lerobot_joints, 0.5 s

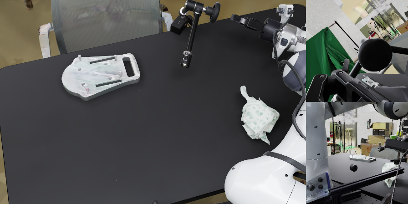R joints -43 72 15 -65 81 87 89, 732 -160 206, 48 86 18, 69 -25 -68, 89. Camera -267 341 1251, 56 -13 -82, -21 -98 0
{"j1.pos": -43.3, "j2.pos": 71.9, "j3.pos": 14.9, "j4.pos": -65.3, "j5.pos": 81.1, "j6.pos": 86.7, "j7.pos": 88.8, "grip.pos": 100}

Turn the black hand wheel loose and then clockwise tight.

{"j1.pos": -45.5, "j2.pos": 65.6, "j3.pos": 14.4, "j4.pos": -75.3, "j5.pos": 83.1, "j6.pos": 89.9, "j7.pos": 85.9, "grip.pos": 100}
